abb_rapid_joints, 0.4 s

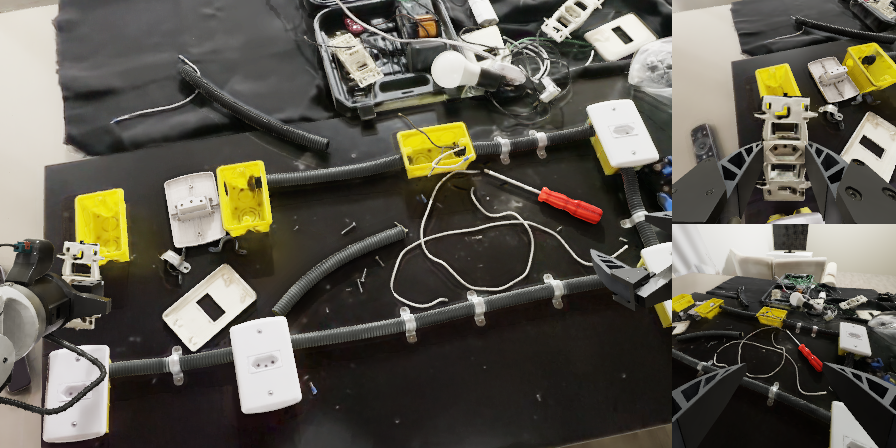R joints 11 30 -36 -112 60 12 23, 352 -418 169, 75 30 -59, 36 -93 -2, 89. L joints 77 -35 -60 -105 -71 52 21, 468 259 76, 53 -15 -84, -27 -96 0, 45. Camera 111 -12 860, 43 -9 -90, -20 -98 0
T_ROB_R: MoveAbsJ [10.9,30.4,-35.5,-111.8,59.7,12.4,22.6], vmax, fine, tool0;
T_ROB_R: g_MoveTo 89.4;
T_ROB_L: MoveAbsJ [76.6,-35.4,-60.1,-104.8,-71.1,51.7,21.3], vmax, fine, tool0;
T_ROB_L: g_MoveTo 44.6;

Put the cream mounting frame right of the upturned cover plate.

T_ROB_L: MoveAbsJ [61.2,-40.2,-44.8,-103.4,-66.0,54.2,14.1], vmax, fine, tool0;
T_ROB_L: g_MoveTo 0.0;
